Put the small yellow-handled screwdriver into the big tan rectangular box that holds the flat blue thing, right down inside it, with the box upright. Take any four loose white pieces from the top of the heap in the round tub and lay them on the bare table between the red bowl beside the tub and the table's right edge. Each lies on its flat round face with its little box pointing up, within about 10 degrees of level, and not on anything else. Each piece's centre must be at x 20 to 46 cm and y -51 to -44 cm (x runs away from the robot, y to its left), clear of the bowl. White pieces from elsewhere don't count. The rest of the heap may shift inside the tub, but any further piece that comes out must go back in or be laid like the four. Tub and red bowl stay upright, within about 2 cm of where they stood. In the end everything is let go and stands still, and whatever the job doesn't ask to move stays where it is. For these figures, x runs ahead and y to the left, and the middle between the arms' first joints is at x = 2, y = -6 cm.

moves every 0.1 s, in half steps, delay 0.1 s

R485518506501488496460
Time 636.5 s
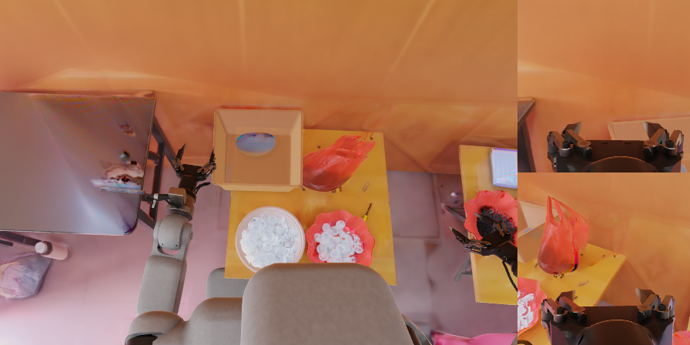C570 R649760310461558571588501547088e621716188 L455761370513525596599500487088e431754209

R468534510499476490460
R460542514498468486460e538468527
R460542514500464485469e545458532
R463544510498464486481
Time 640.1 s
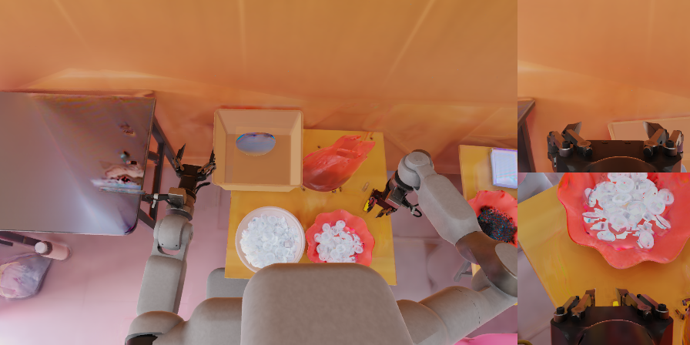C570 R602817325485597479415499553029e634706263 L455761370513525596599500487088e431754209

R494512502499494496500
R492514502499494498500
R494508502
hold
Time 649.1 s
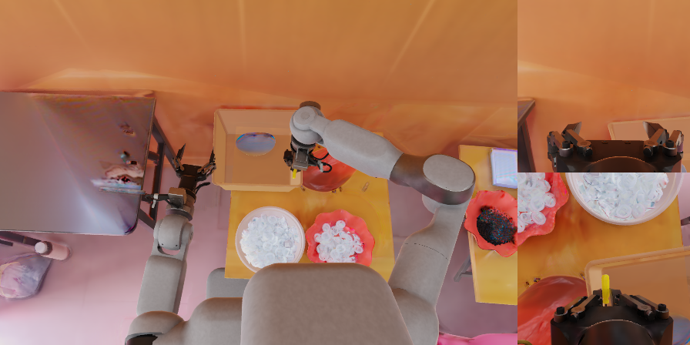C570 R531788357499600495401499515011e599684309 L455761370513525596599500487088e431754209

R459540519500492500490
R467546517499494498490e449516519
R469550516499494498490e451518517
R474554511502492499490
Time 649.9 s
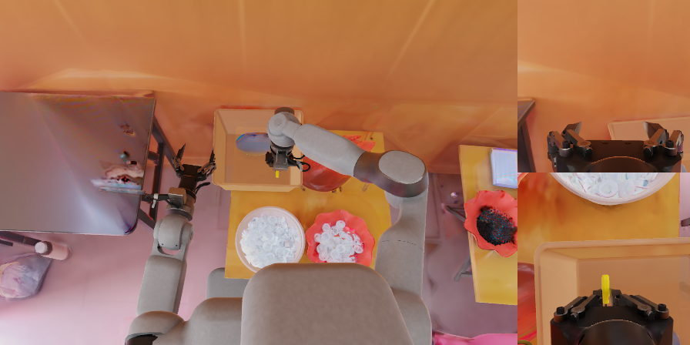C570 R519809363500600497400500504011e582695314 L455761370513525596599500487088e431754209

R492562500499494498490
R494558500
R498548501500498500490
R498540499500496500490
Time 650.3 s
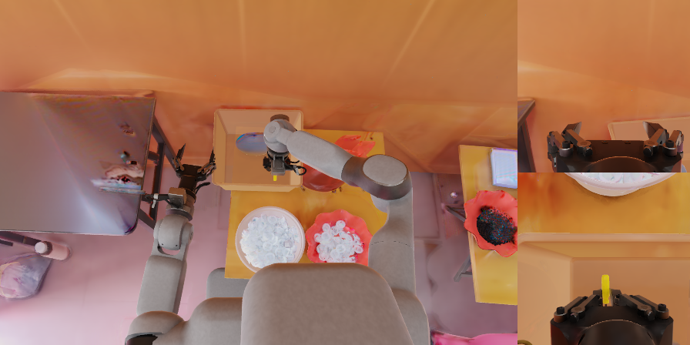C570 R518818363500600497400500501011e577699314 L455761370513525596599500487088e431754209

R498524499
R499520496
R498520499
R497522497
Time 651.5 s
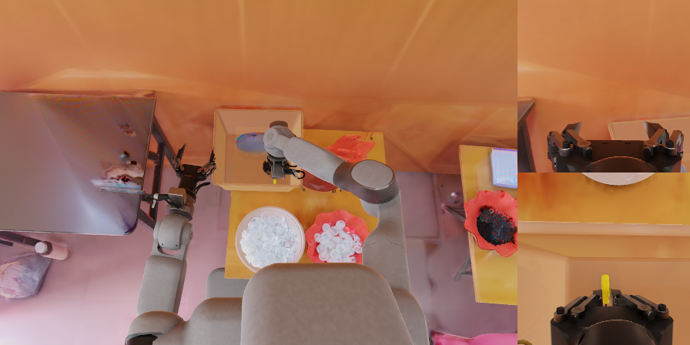C570 R518827363500600497400500500011e573704313 L455761370513525596599500487088e431754209

R497504497e495492503
hold
hold
hold
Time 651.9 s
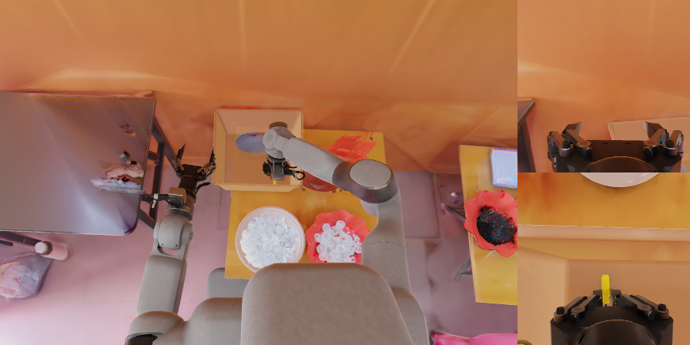C570 R518827363500600497400500499011e573704313 L455761370513525596599500487088e431754209

R498498501502498499514
R498498501502498499514
R499450498500500500511
R503404497501502498500
R505378497
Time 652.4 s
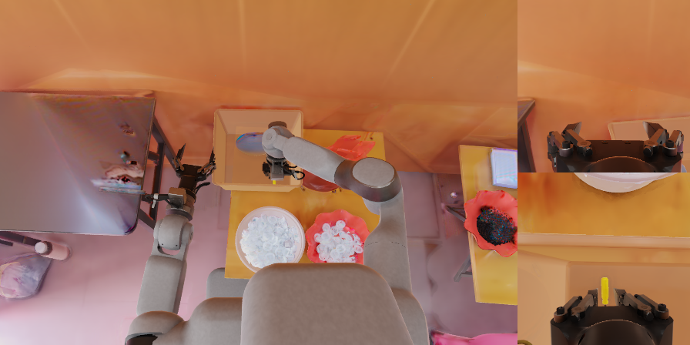C570 R518818363502600497400502500023e576699314 L455761370513525596599500487088e431754209

R504380483503500497500
R509388465505500495500
R509390454505500495500e562448490
R511406429505502495500e562456484
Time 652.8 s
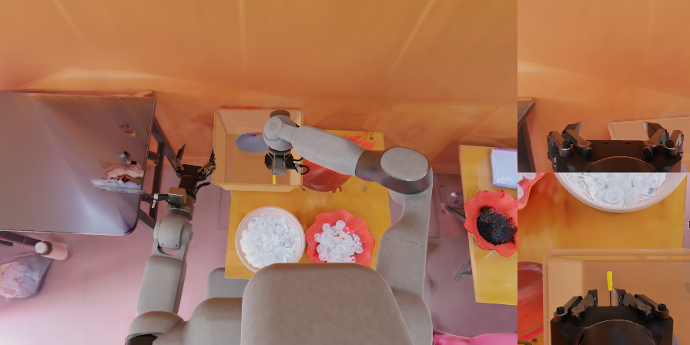C570 R521795357506600500400506502023e587686314 L455761370513525596599500487088e431754209

R510422413505502495500
R507454414505500495500
R502480429505500495500
R504500435504502493500e501474502
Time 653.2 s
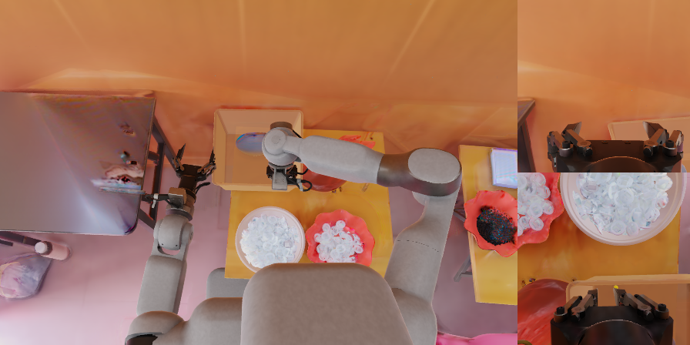C570 R522785342509600504401509506023e595679312 L455761370513525596599500487088e431754209

R507506438504502491500e491468506
R505508439504502491500
R502510437504502493500
R502514437504500493500
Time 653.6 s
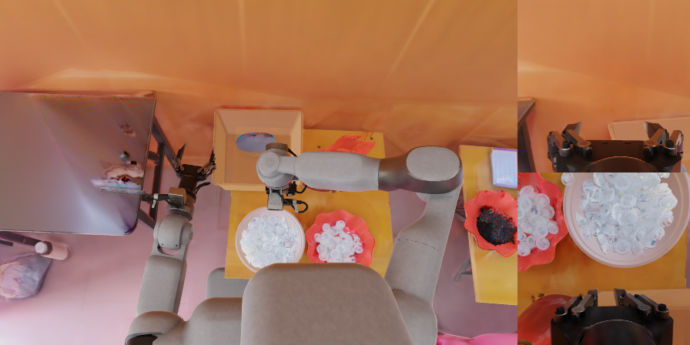C570 R523786331515599507402514510023e593676313 L455761370513525596599500487088e431754209

R502518435502500493500e474482511
R502520435502502493500e466476513
R504516443504502493500
R503518439504502493500
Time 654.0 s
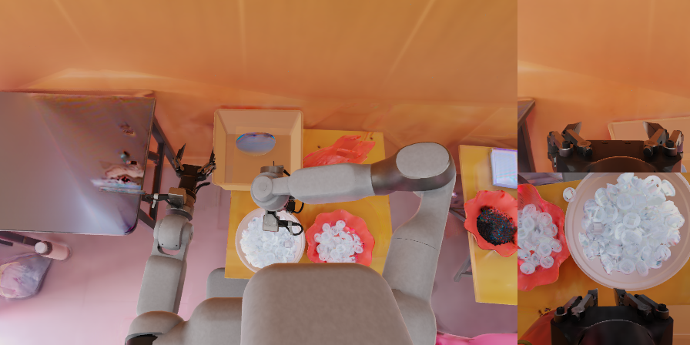C570 R523790320520598510403518513023e588675315 L455761370513525596599500487088e431754209

R503520439504500493500
R504522437502500493500e462498512
R504522437e460496512
R505522447501500496500
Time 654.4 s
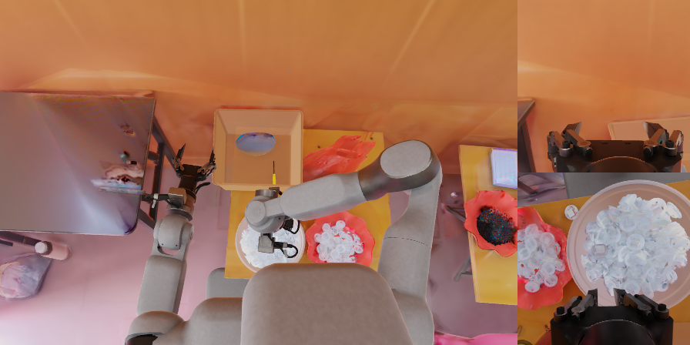C570 R523794308524596512404522515023e582676317 L455761370513525596599500487088e431754209

R506522453
R505520462501500498500
R508518473
R507520478
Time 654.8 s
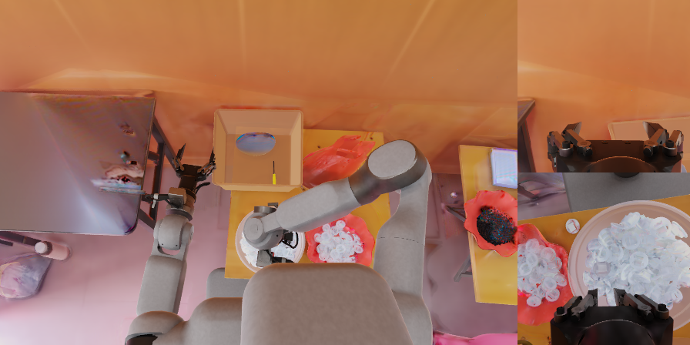C570 R524798302525596513404523516023e578678318 L455761370513525596599500487088e431754209

R508520481
R504516484
R503512487
R503512489
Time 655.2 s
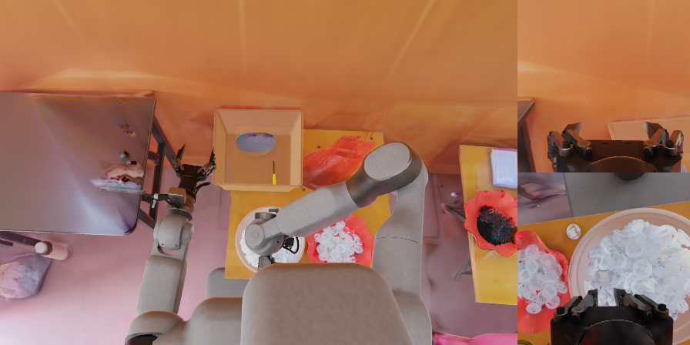C570 R525801299525596513404523516023e578681318 L455761370513525596599500487088e431754209

R504510491
R505510495
R503512497
R503510497
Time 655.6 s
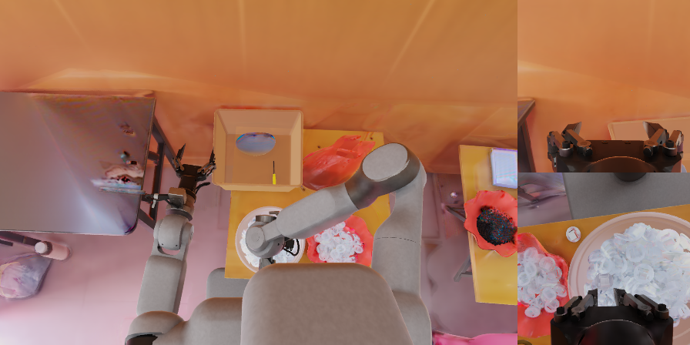C570 R525803298525596513404523516023e577682317 L455761370513525596599500487088e431754209

R501504498
hold
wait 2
R504516501
R507526502498498501500
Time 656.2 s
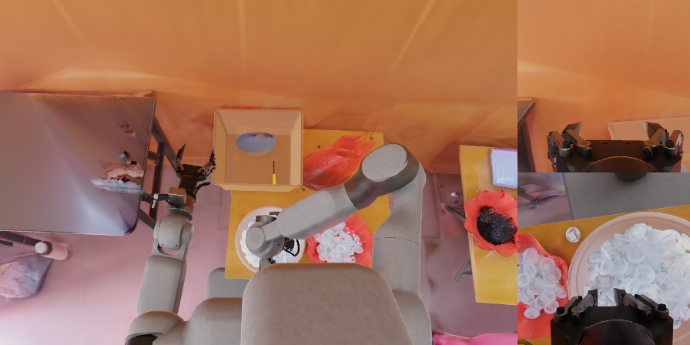C570 R525805298525596513404523515023e577683317 L455761370513525596599500487088e431754209

R511528501
R507518502
R508514500
R507514502
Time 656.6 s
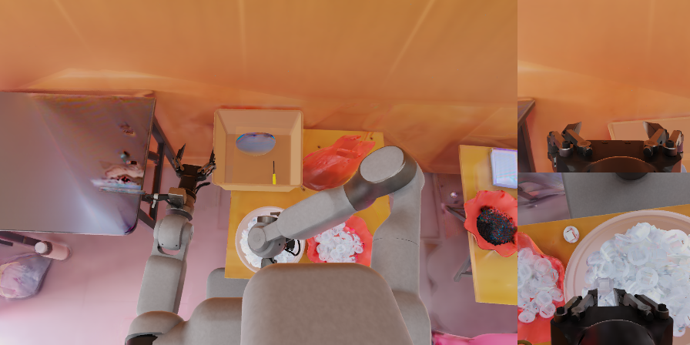C570 R526808299525596513404523515023e578686317 L455761370513525596599500487088e431754209

R507516502e513522495
R507516502e514522492
R506514498
R504508501
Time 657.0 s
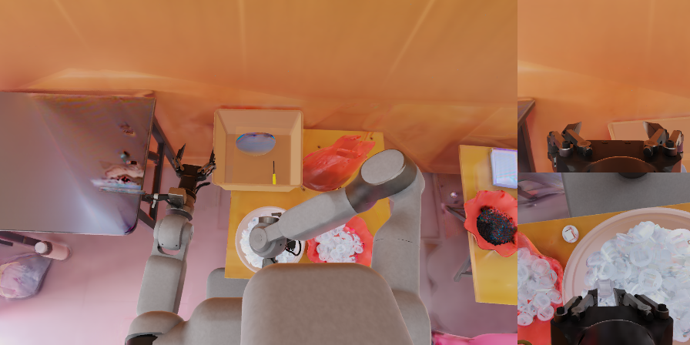C570 R527812299525596513404523514023e579688316 L455761370513525596599500487088e431754209

R504504501
R504502499
hold
hold
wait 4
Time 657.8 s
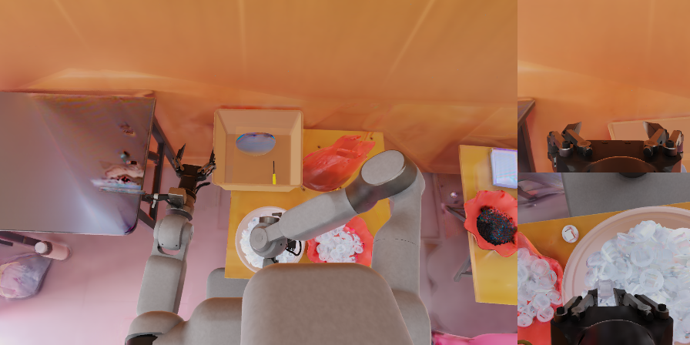C570 R527812299525596512404523515023e579689316 L455761370513525596599500487088e431754209

R500500500500500500485
R500500500500500500485
R500500500500500500490
R500500500500500500495
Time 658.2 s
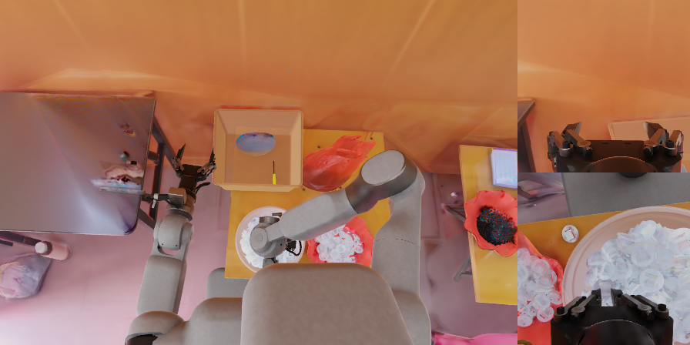C570 R527812299525596512404523515014e579689316 L455761370513525596599500487088e431754209

R500500500500500500495
R500500500500500500495
R498482501
R498464501
R521436511499498502490
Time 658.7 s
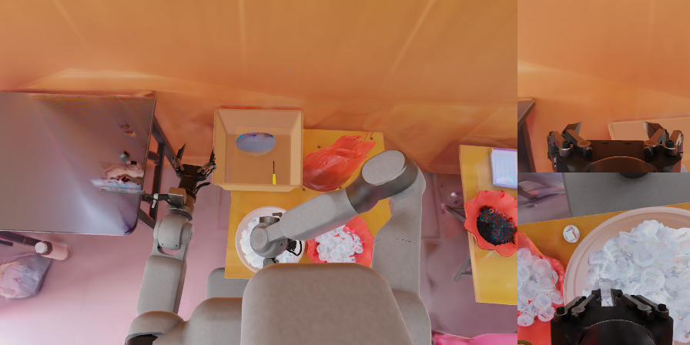C570 R528808299525596512404523514014e583684315 L455761370513525596599500487088e431754209

R547418521
R534444518
R505480503
R497498497
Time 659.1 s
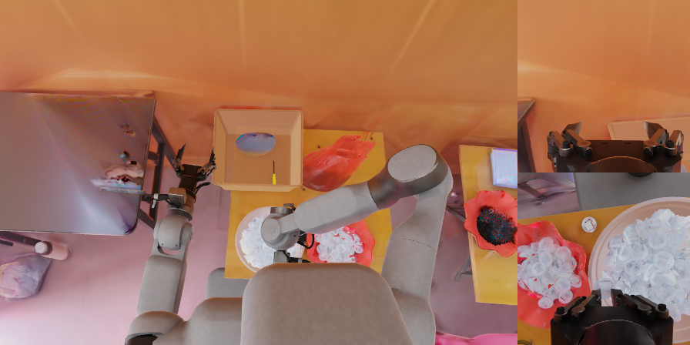C570 R534799302524596512404522514014e590677314 L455761370513525596599500487088e431754209

hold
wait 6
R534470512496498501490
R570440523495498503490
R590430537495500505490
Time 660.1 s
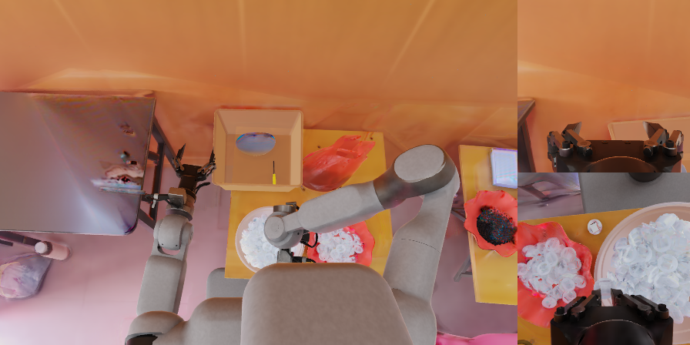C570 R540793304523597510403522512014e597673310 L455761370513525596599500487088e431754209

R592436530491498506490
R577460526491498504490
R561480521493500504490e559468448
R554498519493498504490
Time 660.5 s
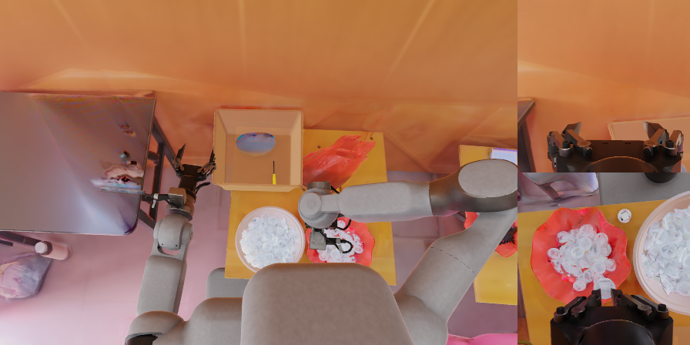C570 R555784308519598504402519507014e616662298 L455761370513525596599500487088e431754209

R557504522493500506490
R559512522493500506490
R559514522493500504490
R557520520491498504490
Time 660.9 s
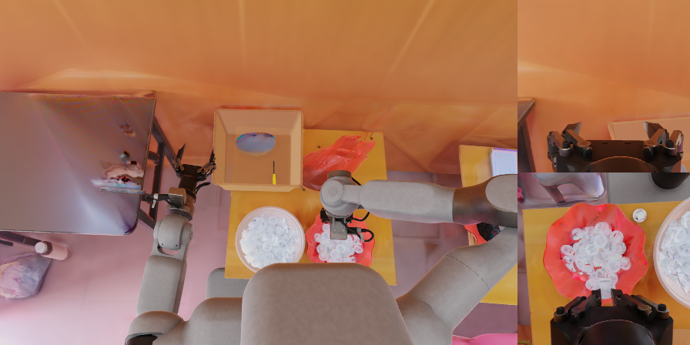C570 R566786312515599498401515504014e624661289 L455761370513525596599500487088e431754209

R555522521491498504490e530520465
R557526520493500504490e529522470
R553528519493500506490
R553528519491500504490
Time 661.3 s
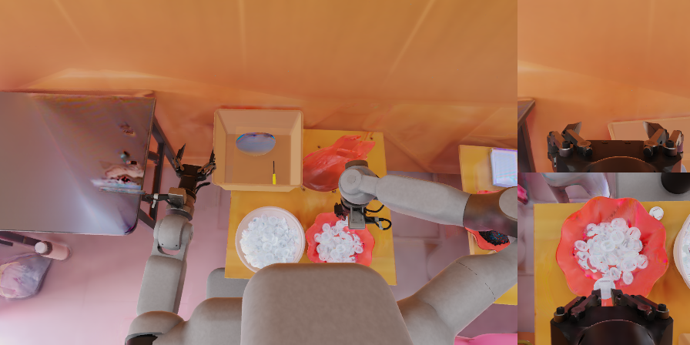C570 R575790316511599493401511501014e629663284 L455761370513525596599500487088e431754209

R556532516491500504490
R556532516491500504490
R557532514491500504490
R556532516491498504490
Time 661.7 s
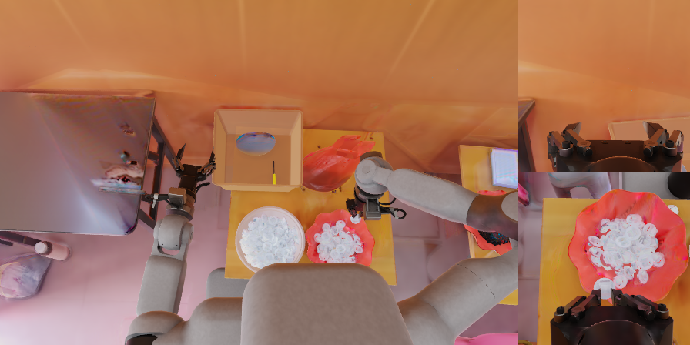C570 R585796319507599486400507498014e630665283 L455761370513525596599500487088e431754209

R558530516490500503490
R558528518492500502490
R559526520493498504490e443438560
R563524519492498502490e429438570
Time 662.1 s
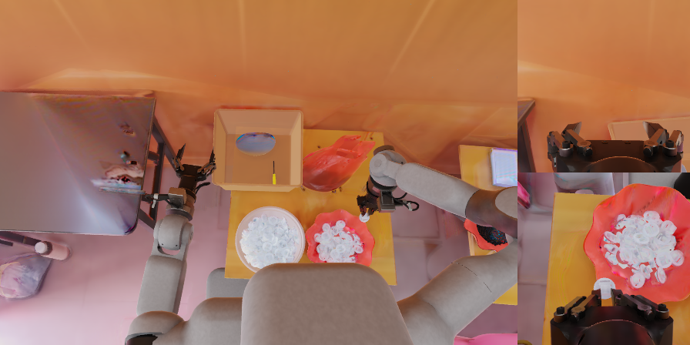C570 R593803321502598479400502496014e626664287 L455761370513525596599500487088e431754209

R570524523493498498490
R562532517494498500490
R557538512494498502490
R553544507494500500490
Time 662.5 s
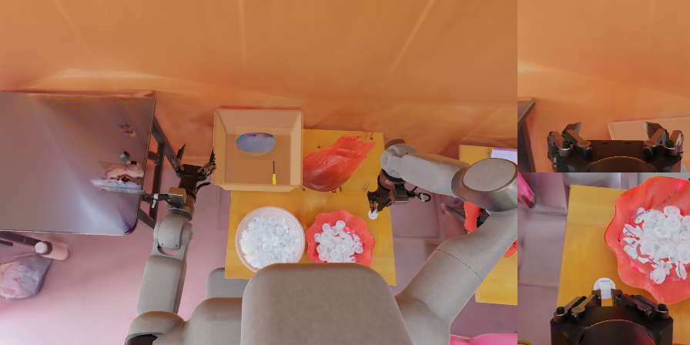C570 R605810325501597475400499494014e614661299 L455761370513525596599500487088e431754209

R549548506494500500490e460536537
R541548506e465538532
R538544505
R528532503
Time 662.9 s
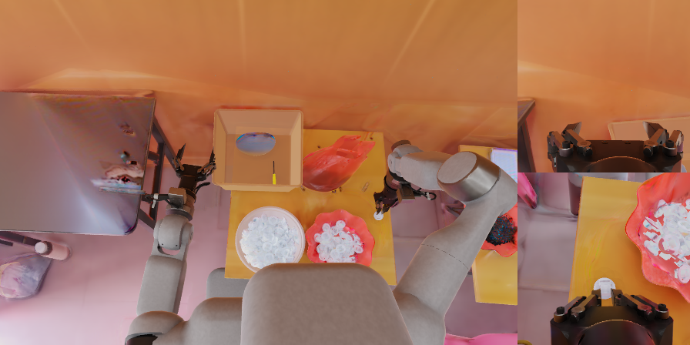C570 R611818326501596472400499494014e608666305 L455761370513525596599500487088e431754209

R517528502e470520520
R511524503e461516525
R512520499
R514518498
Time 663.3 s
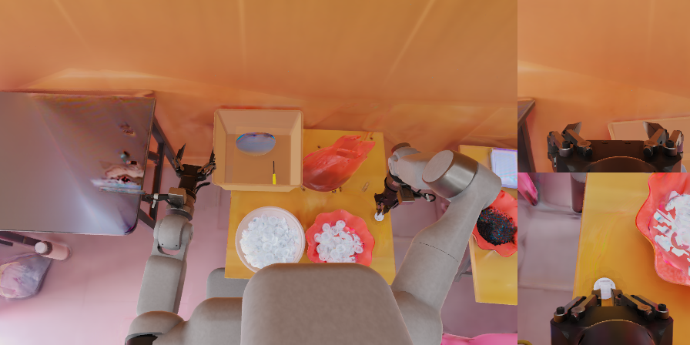C570 R613822326501596472400499493014e603670308 L455761370513525596599500487088e431754209

R508516500
R506516500e470512518
R504510501e464506520
R510508499
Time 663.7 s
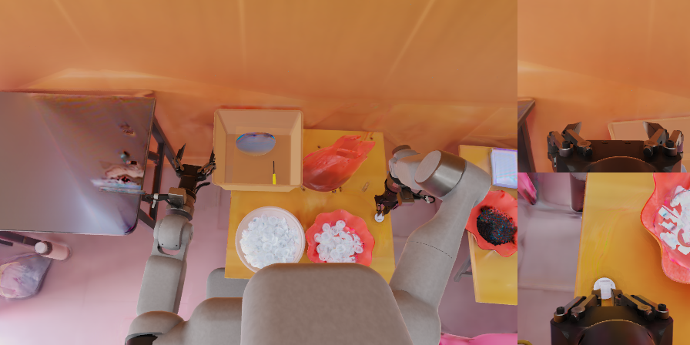C570 R613825326501596472400499493014e601673309 L455761370513525596599500487088e431754209

R510512499
R504510499
R502504499
hold
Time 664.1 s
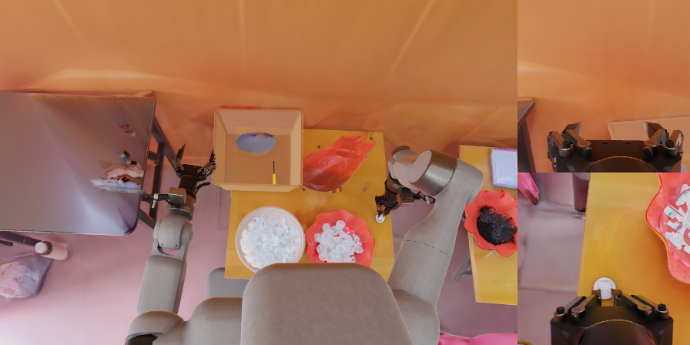C570 R614827326501596472400500493014e599674310 L455761370513525596599500487088e431754209

hold
R500500500500500500517
R500500500500500500517
R481460505501498502514
R461420510502498501500
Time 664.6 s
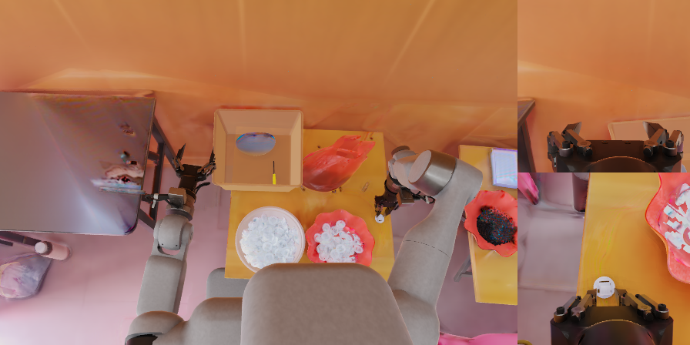C570 R613825326501596472400499493029e598670310 L455761370513525596599500487088e431754209

R431410512505498503500
R409424501505498505500
R397434492505496505500
R396434496505494505500
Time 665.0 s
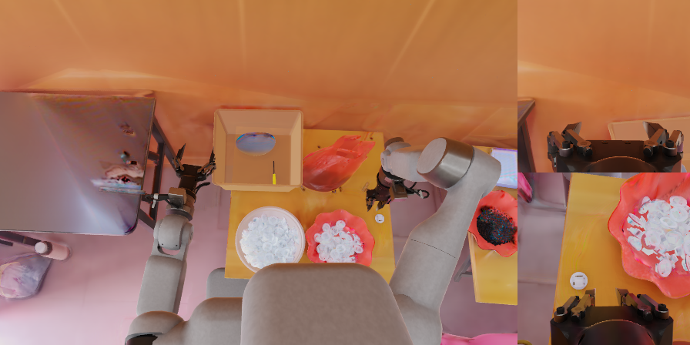C570 R597809328500597477400498492029e596654309 L455761370513525596599500487088e431754209

R396434496506494507500
R397434494508496506500
R400432489507496504500
R399430485508494506500
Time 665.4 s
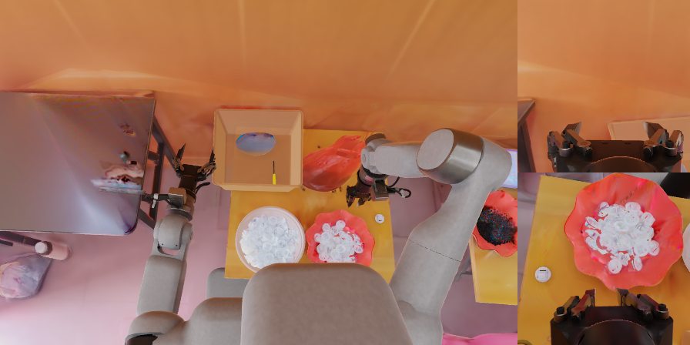C570 R577796328496598482401494489029e591640307 L455761370513525596599500487088e431754209

R421446481508494506500
R441462478507494504500
R448478474507496504500
R446484475510494506500
